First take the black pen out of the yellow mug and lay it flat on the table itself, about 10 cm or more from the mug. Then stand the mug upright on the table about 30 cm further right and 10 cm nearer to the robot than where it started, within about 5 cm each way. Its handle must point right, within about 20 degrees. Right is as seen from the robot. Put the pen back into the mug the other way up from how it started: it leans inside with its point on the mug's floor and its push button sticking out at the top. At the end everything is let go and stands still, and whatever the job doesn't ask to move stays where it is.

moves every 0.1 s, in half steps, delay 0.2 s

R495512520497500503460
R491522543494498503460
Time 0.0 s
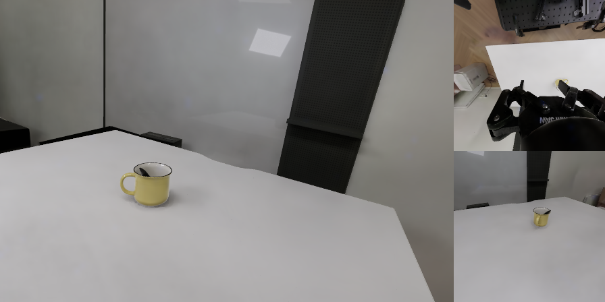C518 R488488311512598514410505544089e403417209

R481546586489496506460
R473562624485496511460
R470576654481496512463
R471582671478496515473
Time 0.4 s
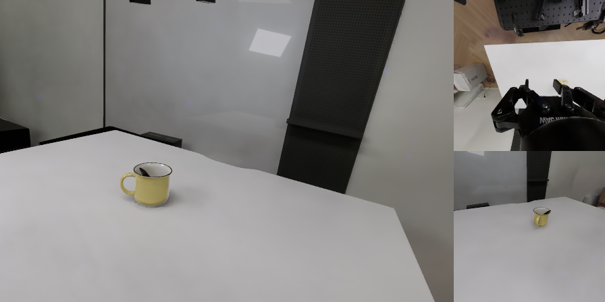C518 R486492316511599512409506542062e407414214

R474586680475496515482
R477588685475496515492
R479590686475496515500
R477590688475496515500
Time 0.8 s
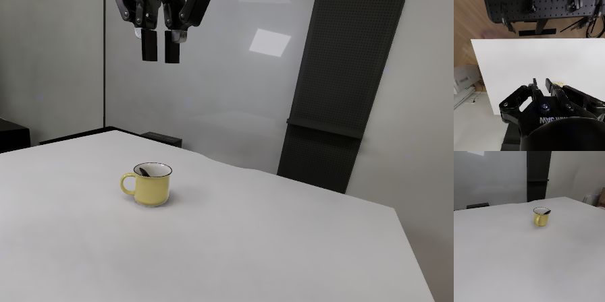C518 R479504337506600502408504538030e419406235

R477590688474498514500
R474590685472498515500
R471588682472498515500
R471588682472498515500
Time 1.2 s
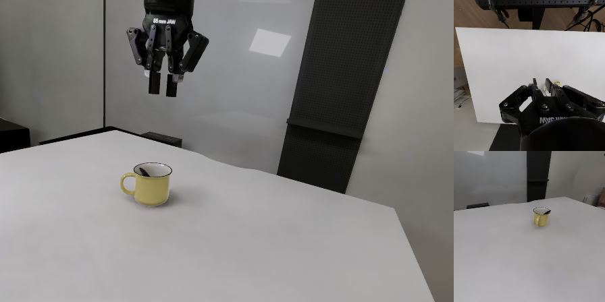C518 R475518362500600491406503534030e430407265

R470596678472498515500
R470604675472498513500
R472620653475498512500
R473632633478498510500
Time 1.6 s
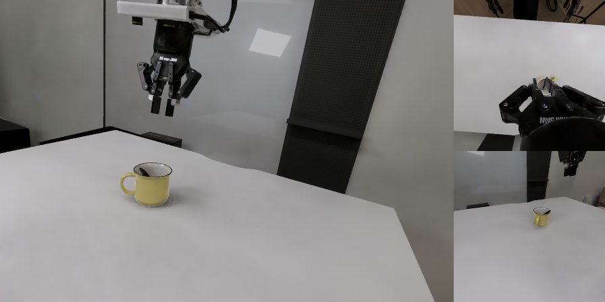C518 R469531386495598479405502531030e437420294

R483622590485500508500
R488604554489502506500
R494560530493504505500
R497520519496504504500
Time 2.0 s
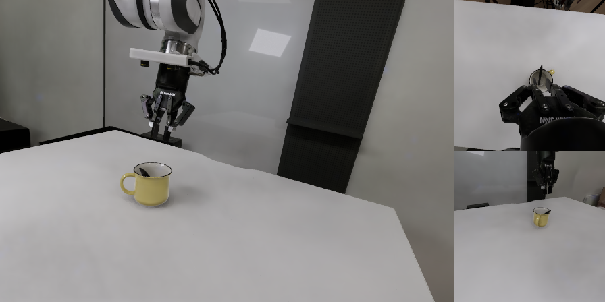C518 R465551401492595469404501528030e441441314

R496494513
R496484510
R495486506
R494490503
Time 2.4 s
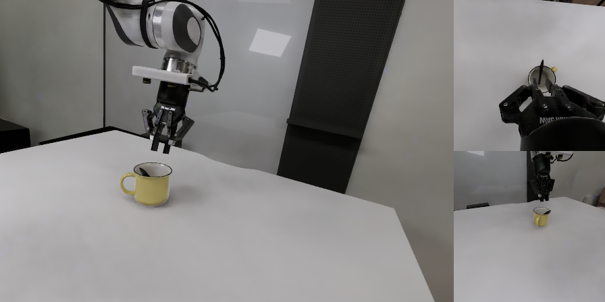C518 R465557404491594468404501528030e442448318

R496496502
hold
hold
hold
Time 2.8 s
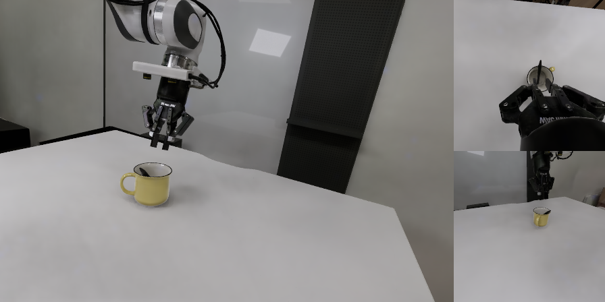C518 R465555404490594468404500529030e442448318

hold
hold
hold
hold
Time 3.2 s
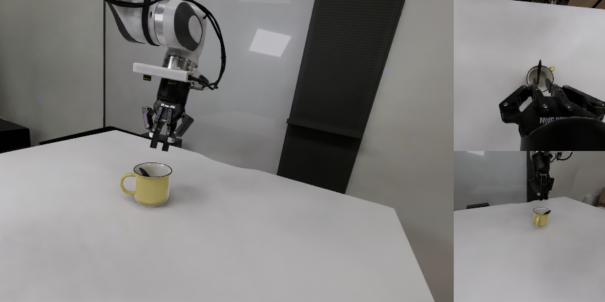C518 R465556405489594467405500530030e442449319

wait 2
R493522496503496497500
R484546494506492497500
R479584484506492497500
R475612474507490495500
R482608470506492497500
R487592469506492497500
R495562476504494498500
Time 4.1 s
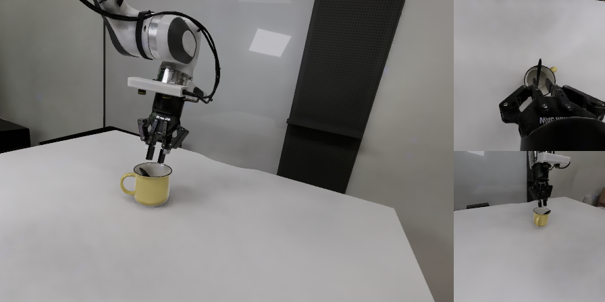C518 R462566403490594468404500529030e441450319

R498540485504494498500
R500520492504494498500
R500510494506494497500
R501506496506494497500
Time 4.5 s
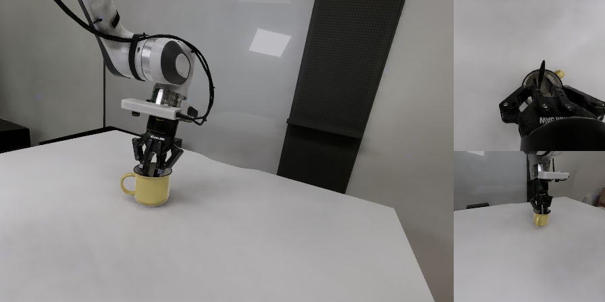C518 R461576400490594468404500529030e441452320

R501504496504494498500
R500504494504494498500
R500502494504494498500
R500502494503494497500
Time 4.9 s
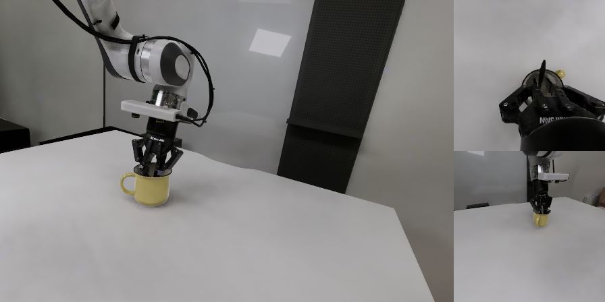C518 R461577400490595469404500529030e441452320

R501498493501494499500
R500494494
R500492497
R499494499
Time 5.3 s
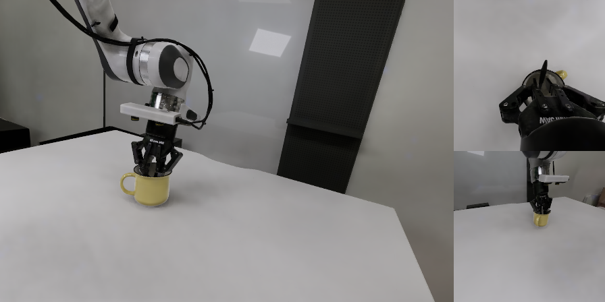C518 R461578400491595470404500527030e441452320

hold
hold
hold
hold
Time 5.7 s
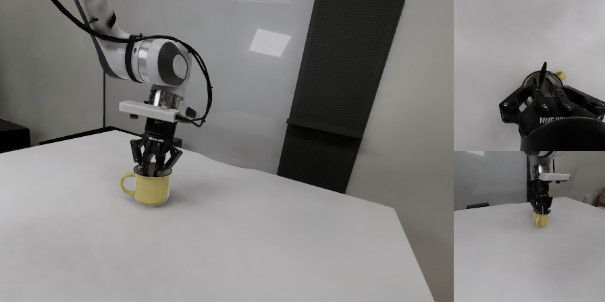C518 R461577399492595470403500525030e441450320

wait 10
R501502501500500500470
R501502501500500500470
R501502501500500500473
R501502501500500500482
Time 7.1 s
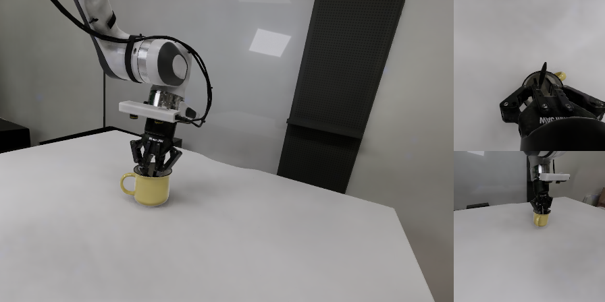C518 R461577399492595470403500525023e441450320

R501502501500500500489
R501502501500500500489
R500502503500500500489
hold
R498480496
R497458489
R495412476
R490370464
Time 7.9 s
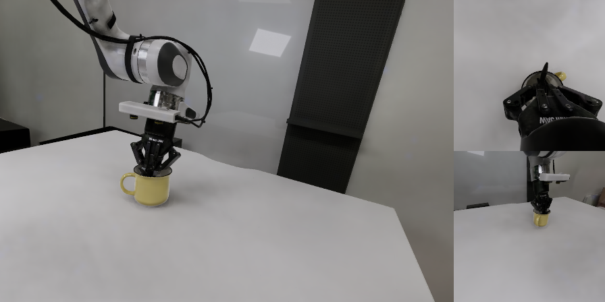C518 R461577399492595470403500525011e441450319

R496334448501496499490
R501314436504490498490
R544368446521468498490
R584430458535446497490
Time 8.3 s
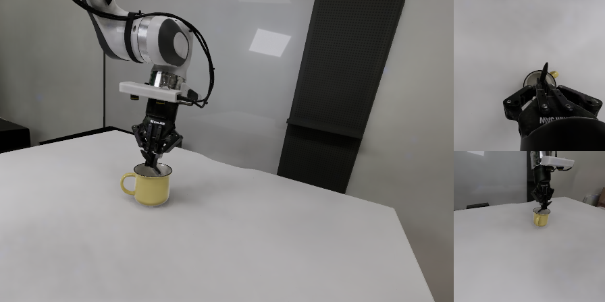C518 R461563400494596473403501525011e440442315

R618494472547432499490
R629534480551426503490
R630548488551422509490
R624548497553422513490
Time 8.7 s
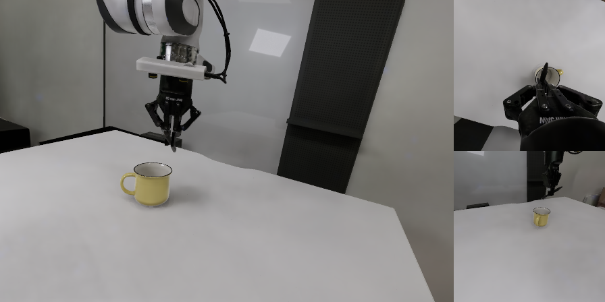C518 R472551400500599487400501504011e440431306

R618554510552424520490
R616566519552426523490
R606594526546432526490
R598618538542438528490
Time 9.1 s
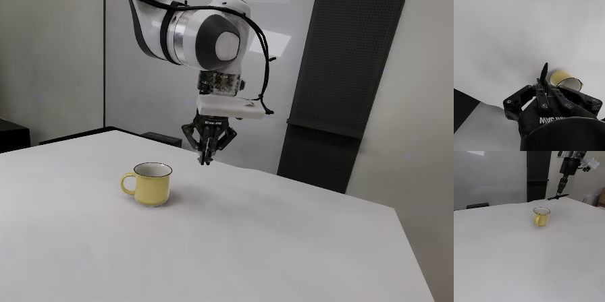C518 R496560399493599515408500461011e457434300

R573624545535454524490
R549620545528466523490
R520592543519478518490
R503564538512484514490
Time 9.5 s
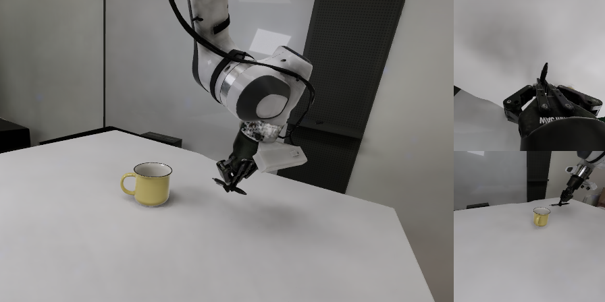C518 R512577399477593528423500436011e476450297

R494534533508490510490
R493516526506494508490
R492504517503494506490
R491500513502496504490
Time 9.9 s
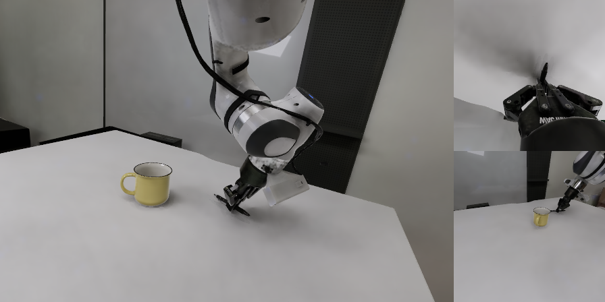C518 R515589403470590532428501431011e483464298

R489502509502496504490
R488504508502496504490
R486506506502496504490
R487510505
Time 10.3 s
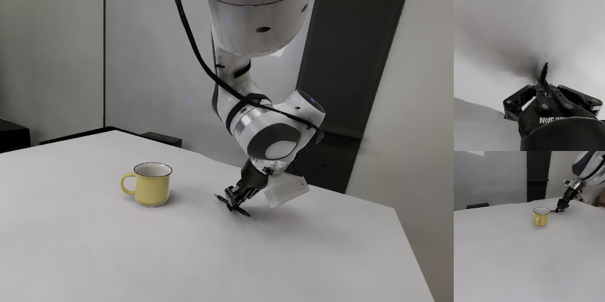C518 R515590404470590532428501431011e483466299

R487510505
R487510505
R486510503
R486510503
R486510503
R486510503
R486510503
R486510503
R486506503502496504530
R486504503502496504530
R486502503500496506529
R485498502499496504520
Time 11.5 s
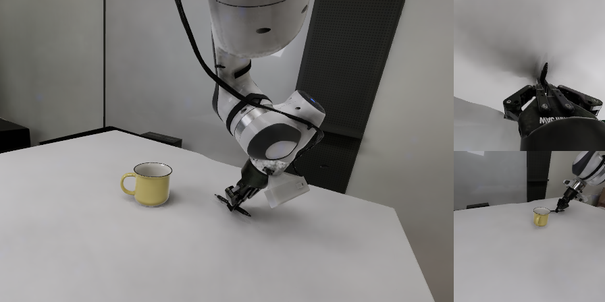C518 R516590404470590533428501430016e483466299

R489480498499498504511
R493460493
R475422488493518502500
R458386481487540499500
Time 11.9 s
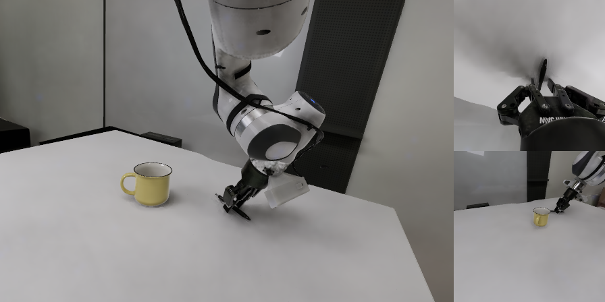C518 R516590404470590533428501430041e483465299

R428372472477566498500
R403372460470584497500
R390382448464596497500
R390390440463602499500
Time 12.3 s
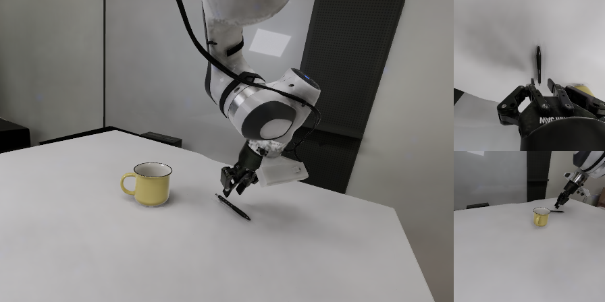C518 R513578407476591534416498446041e478455299

R392404434463606504500
R395414434468608509500
R395436434471610514500
R391454436473610518500
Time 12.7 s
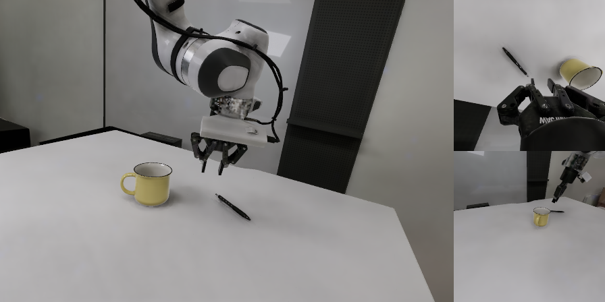C518 R499566405489596526401492486041e461438302

R390472437474608522500
R390480440477604525500
R406484446483588525500
R423484451488572522500
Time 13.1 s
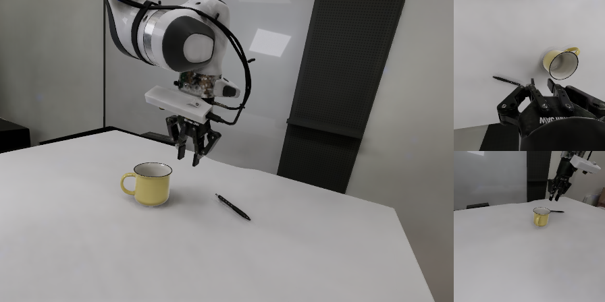C518 R482560400494598517412487546041e445429302

R451482458491546516500
R471482463493528510500
R483482468495516509500
R486484471496510507500
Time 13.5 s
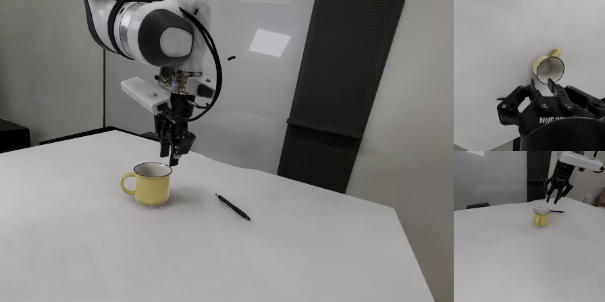C518 R472560398492599514432484572041e440426301

R485484472496508507500
R483484474497506506500
R485484478499504504500
R487488485
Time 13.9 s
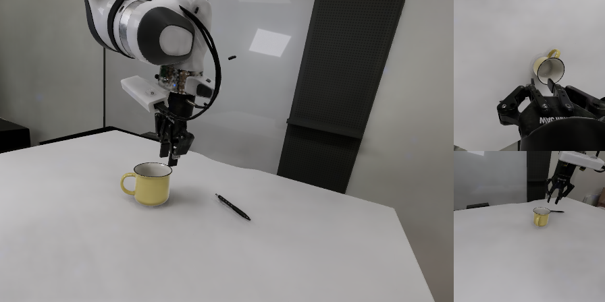C518 R472560396491599513435484575041e440426301

R492494490
R498500496
hold
R503504503
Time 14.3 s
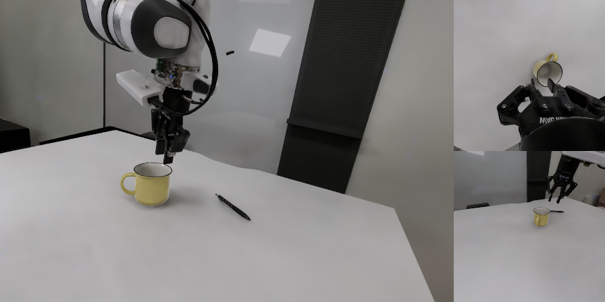C518 R470557394489599513437483576041e438423298

R503504506
R503504506
R503504506
R503504506
R503504506
R503504506
R503502506
R503502506
R503502506
R503502506
R503502506
R503502506
R502500504
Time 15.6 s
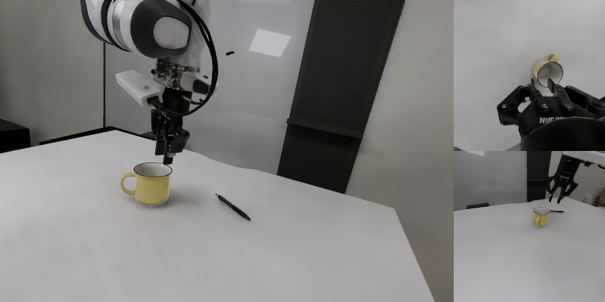C518 R470558393489599513437483576041e438423298

hold
hold
hold
hold
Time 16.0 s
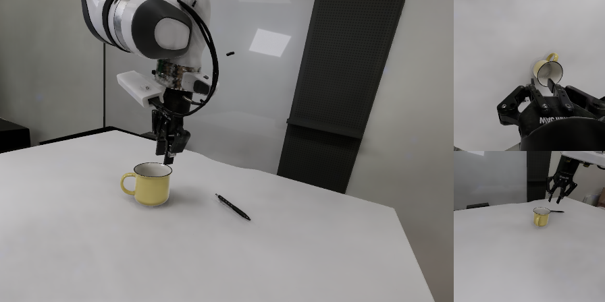C518 R471558394489599513437483576041e438424299

R499520501
R496542504
R492568509
R491586513
R491582516
R494570516
R496548516
